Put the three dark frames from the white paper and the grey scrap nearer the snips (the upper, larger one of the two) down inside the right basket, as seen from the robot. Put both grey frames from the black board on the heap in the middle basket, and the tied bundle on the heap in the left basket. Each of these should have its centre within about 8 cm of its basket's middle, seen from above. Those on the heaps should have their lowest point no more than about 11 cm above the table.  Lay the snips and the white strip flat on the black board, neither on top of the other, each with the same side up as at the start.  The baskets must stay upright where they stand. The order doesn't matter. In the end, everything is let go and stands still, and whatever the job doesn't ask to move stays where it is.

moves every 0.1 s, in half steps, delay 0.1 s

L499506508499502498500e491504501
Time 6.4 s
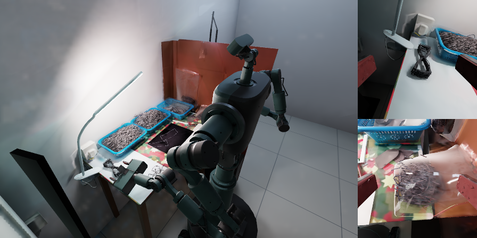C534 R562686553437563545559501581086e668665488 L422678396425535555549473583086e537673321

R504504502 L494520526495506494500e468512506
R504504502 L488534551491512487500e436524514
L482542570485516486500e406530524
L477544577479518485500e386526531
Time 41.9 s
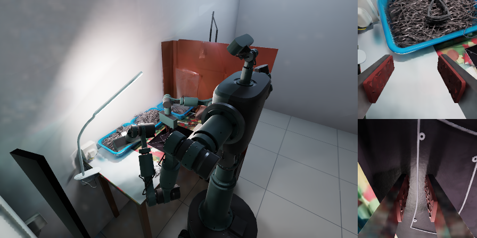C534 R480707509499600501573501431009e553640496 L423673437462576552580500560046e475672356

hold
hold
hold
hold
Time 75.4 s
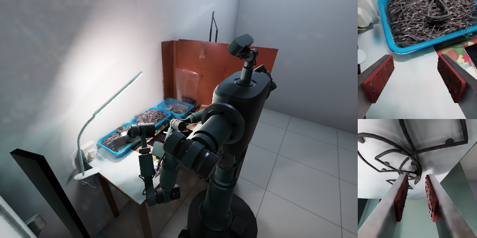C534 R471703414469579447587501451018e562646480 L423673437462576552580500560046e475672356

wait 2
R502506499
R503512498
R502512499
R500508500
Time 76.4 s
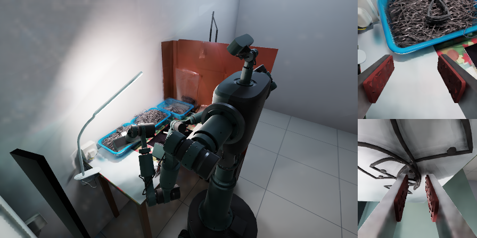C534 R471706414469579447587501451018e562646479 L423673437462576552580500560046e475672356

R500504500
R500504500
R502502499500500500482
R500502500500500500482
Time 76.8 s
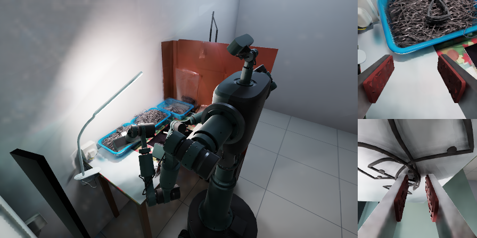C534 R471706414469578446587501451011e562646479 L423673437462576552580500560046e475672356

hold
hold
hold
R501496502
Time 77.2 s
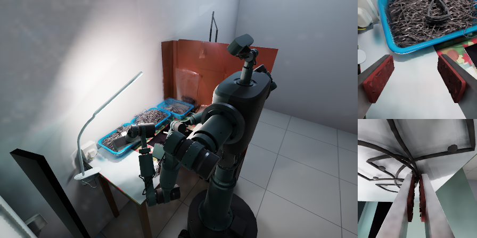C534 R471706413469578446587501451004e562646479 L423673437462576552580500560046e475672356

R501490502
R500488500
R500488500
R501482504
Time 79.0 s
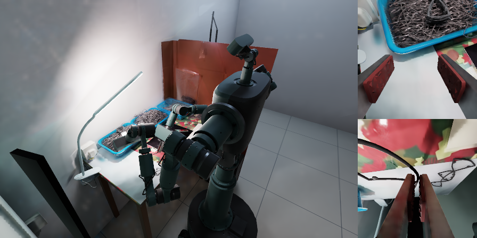C534 R468693451460579454572496430004e567655498 L423673437462576552580500560046e475672356

R526448773503560500497e554534591
R547442771504560502497e557528585
R566440749505556504497e554520574
R573444712505550504497e549514561
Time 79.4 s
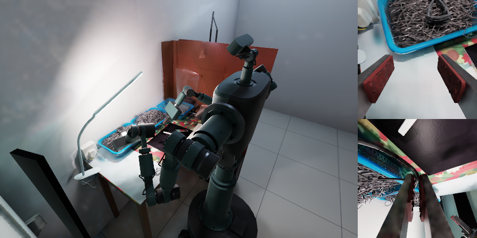C534 R475681509443579477535498406004e578662516 L423673437462576552580500560046e475672356

R567456659505540504497e539508546
R544474594504524502497e524504527
R516492533502508499497e507500510
R502498503
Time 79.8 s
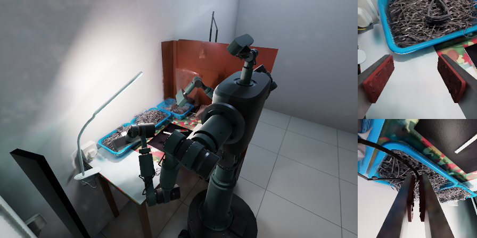C534 R487674538438578494510501401004e586664525 L423673437462576552580500560046e475672356

hold
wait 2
R498512524498506501497e507502502
R497540584498522501497e518504514
R507572648500538500497e528506524
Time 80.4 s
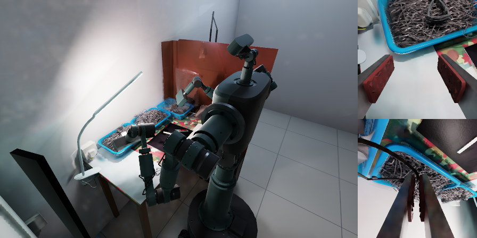C534 R486676543438578496506500400004e587664526 L423673437462576552580500560046e475672356

R525588677500542500497e536506528
R536582662502538499497e532504526
R531556606502526499497e520502517
R515520541500510500497e508500507
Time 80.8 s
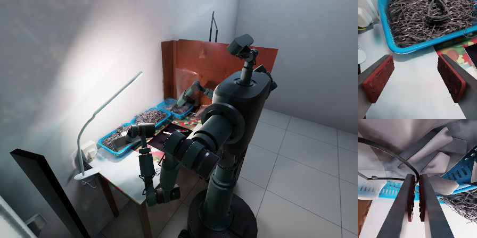C534 R491692577440578514478501402004e593665531 L423673437462576552580500560046e475672356

R502502506
hold
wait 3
R500508500
R500516500
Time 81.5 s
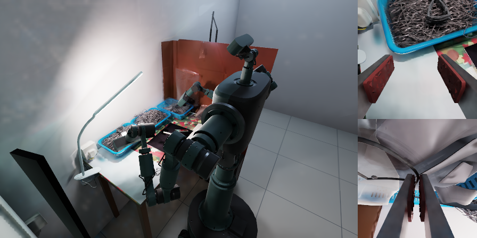C534 R492694580440578516475501403004e594665532 L423673437462576552580500560046e475672356

R501514502
R500510500
R500510500
R500508500500500500514
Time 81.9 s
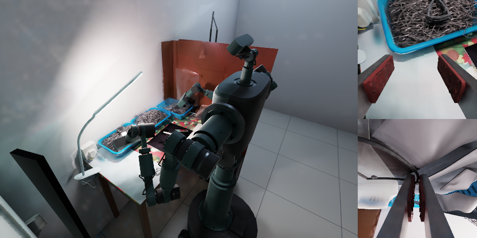C534 R492696580440578516475500403004e594665532 L423673437462576552580500560046e475672356

R500502500500500500513
R500500500500500500505
hold
hold
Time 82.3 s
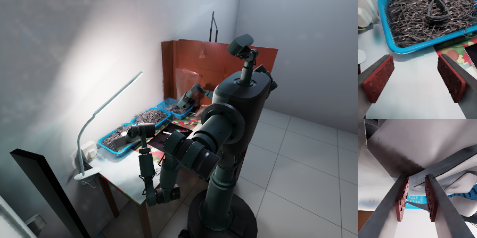C534 R492697580440578516475500403016e594666531 L423673437462576552580500560046e475672356

hold
R504490499
R506478498
R506474498
R506474498
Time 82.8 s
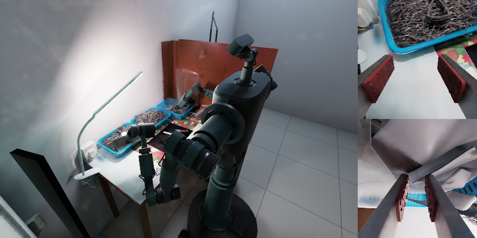C534 R493695579440578515476500403016e594666531 L423673437462576552580500560046e475672356

R504482499
R501492502
hold
hold
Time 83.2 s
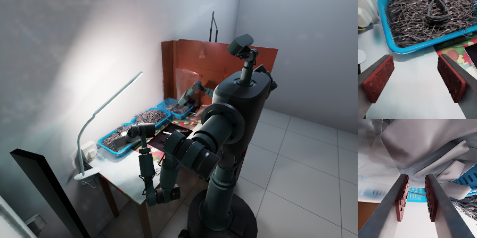C534 R493692579440578516476501403016e594665532 L423673437462576552580500560046e475672356

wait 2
R485488446500488500500e492504486
R462458332498462501500e476510450
R460432255498444504500e466514426
R479442302498456504500e474510437
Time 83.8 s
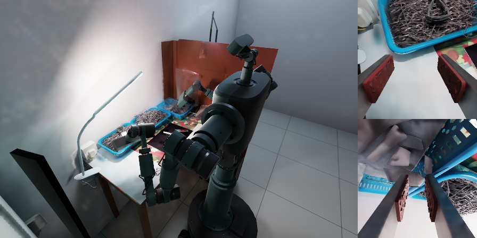C534 R489685556437578504494500400016e591666527 L423673437462576552580500560046e475672356

R495474419500482503500e490504473
R498494487
R500502500
hold
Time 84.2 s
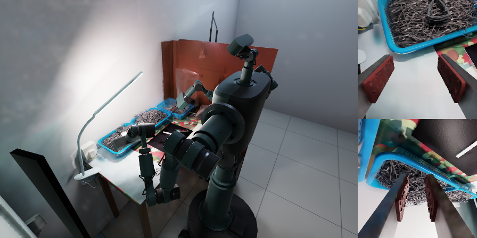C534 R487679537436577494508499400016e588667519 L423673437462576552580500560046e475672356

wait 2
R490504483499494498500e495498496
R465518432497482500500e481496481
R438534364496466501500e468492464
R424546305494452499500e454486447
R425550262493444500500e444478434
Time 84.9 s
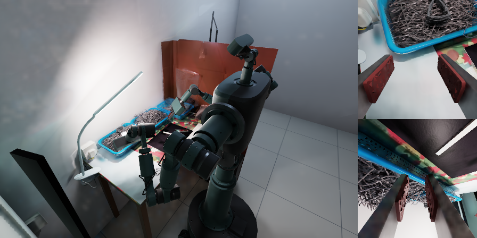C534 R478685517439577481527497404016e584666514 L423673437462576552580500560046e475672356

R437546234492440503500e443472425
R458540226495442504500e444464417
R483534235498446504500e449460413
R501526261499450506500e457458415
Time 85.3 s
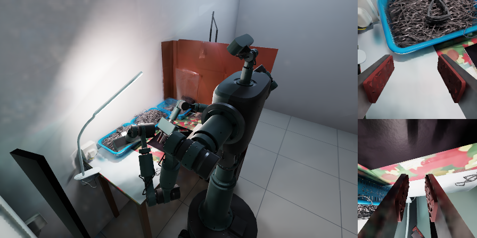C534 R467696460452575454566495425016e572660498 L423673437462576552580500560046e475672356

R511520299500458507500e466458423
R515516341500468507500e476462436
R515508388502478506500e485470452
R510502436502488503500e492482471
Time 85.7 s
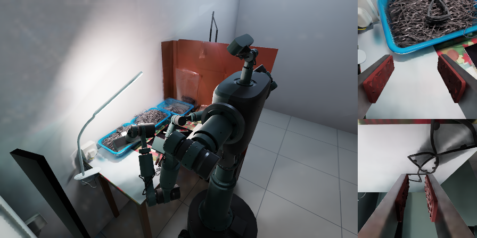C534 R469700419464573442585499447016e566652483 L423673437462576552580500560046e475672356

R503502478e497494490
hold
hold
hold
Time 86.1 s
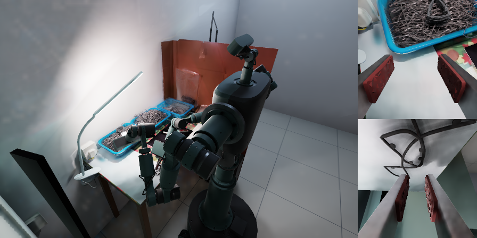C534 R470700414466573441587501450016e565649479 L423673437462576552580500560046e475672356

hold
R500506497e502502499
R504518492e504502495
R507520492e505502494
R505510496e502502496
hold
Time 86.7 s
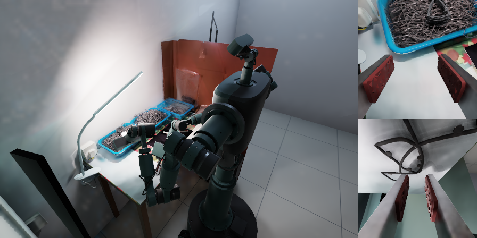C534 R470703413465573441587501450016e565650479 L423673437462576552580500560046e475672356

hold
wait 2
R500506497
R501514494
R502512496
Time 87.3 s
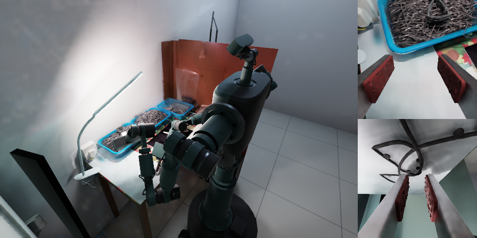C534 R470704413465573441587501450016e565650478 L423673437462576552580500560046e475672356

R502508499
R500506500
R500504500
R500504500
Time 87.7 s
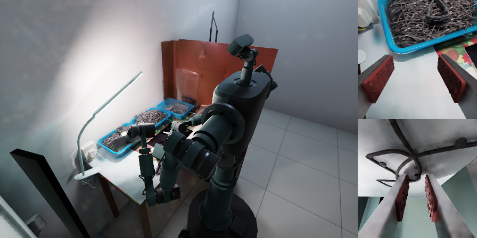C534 R470706413465573442587501450016e565650478 L423673437462576552580500560046e475672356

hold
R499502498
R500506500
R500504500500500500484
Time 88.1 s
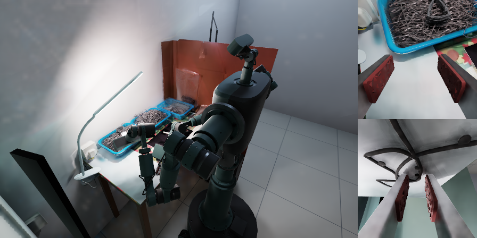C534 R470706412465573441587501450016e565650478 L423673437462576552580500560046e475672356

R502500499500500500484
R501500502
hold
hold
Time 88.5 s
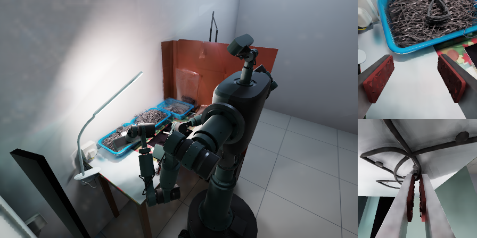C534 R470706412465573441587501450004e565650477 L423673437462576552580500560046e475672356

R500496500
R500490500
R500488500
R500488500
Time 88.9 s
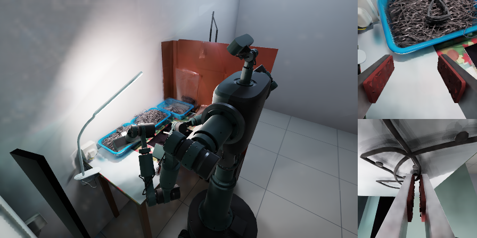C534 R471705412465573441587501450004e565650478 L423673437462576552580500560046e475672356

R501482504
R500476507
R500474510
R500480507
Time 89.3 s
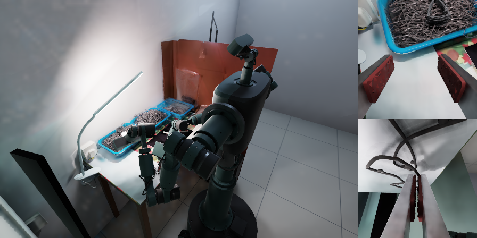C534 R471701413466573441587501450001e566650479 L423673437462576552580500560046e475672356

R500492503
hold
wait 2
R499498508497502500499e502504506
R495496534496508498499e507512517
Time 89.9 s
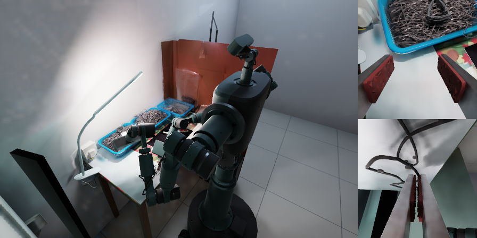C534 R471699414465573441587501450001e566651480 L423673437462576552580500560046e475672356

R491490569498514497499e512522531
R488486605498522497499e521530542
R487484641495530496499e529538553
R491480675495536496499e538540562
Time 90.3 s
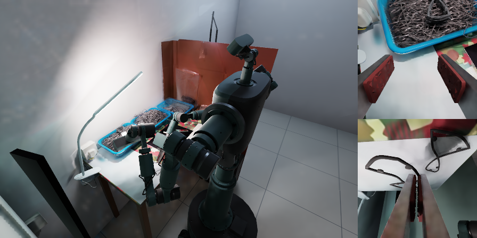C534 R468696432459572444579498439001e569656488 L423673437462576552580500560046e475672356

R499476706499542498499e544540567
R514472730502548499499e551540567
R537470743502552499499e556536566
R554466743504552499499e559532564
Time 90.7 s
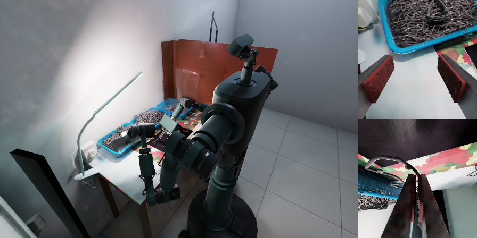C534 R470690478444572460554495416001e579665502 L423673437462576552580500560046e475672356

R569464730506552501499e557524558
R578462705506548501499e554520550
R578466668506540501499e544514540
R564472624506530501499e536510528
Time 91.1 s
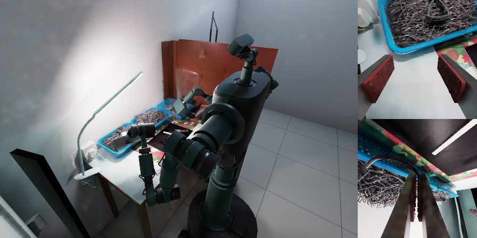C534 R485682526433573486519499402001e590670513 L423673437462576552580500560046e475672356

R539484571503518500499e520504517
R516494525501506502499e509502506
R505500504
hold
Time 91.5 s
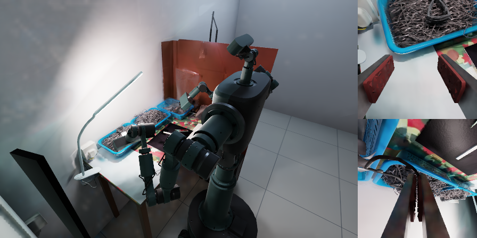C534 R492680539431573495508501400001e595671517 L423673437462576552580500560046e475672356

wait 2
R501518552499512498500e504498512
R514558665499540498500e519498540
R543582746502558499500e536496556
R552564700502546499500e529496546
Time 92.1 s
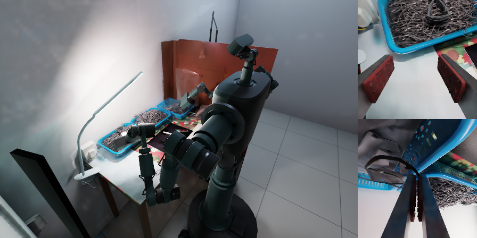C534 R494688562432573508489500401001e597671521 L423673437462576552580500560046e475672356

R527526584500518500500e513498521
R505504514
hold
hold
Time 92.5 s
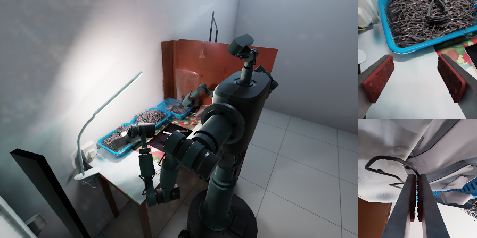C534 R500694581434573518474500403001e601670526 L423673437462576552580500560046e475672356

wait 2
R500508500
R500514500
R498512501
R500510500
R500510500
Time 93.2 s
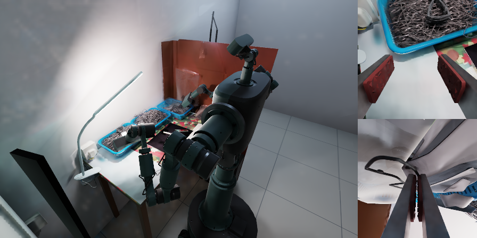C534 R499695581434573518474501403001e601671526 L423673437462576552580500560046e475672356

R500508500500500500516
R500502500500500500516
R500500500500500500506
hold
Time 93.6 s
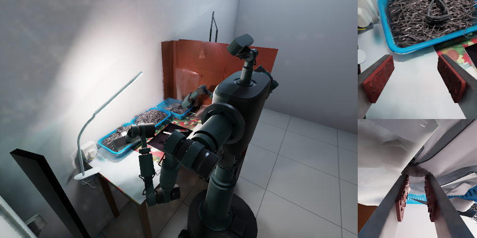C534 R499697581434573518474500403016e601671525 L423673437462576552580500560046e475672356

hold
hold
R504490499
R506478498
R506474498
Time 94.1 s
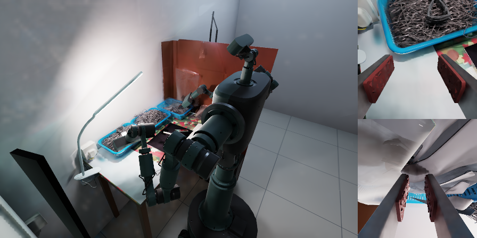C534 R500696580434573518475501403016e601671526 L423673437462576552580500560046e475672356

R506474498
R504482499
R503492500
hold
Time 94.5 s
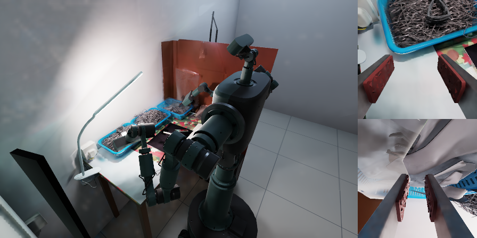C534 R501692580434573518475500403016e601671526 L423673437462576552580500560046e475672356

hold
hold
R483488450500488497500e490500490
R459458342501460494500e469500471
R453434269502440493500e455498456
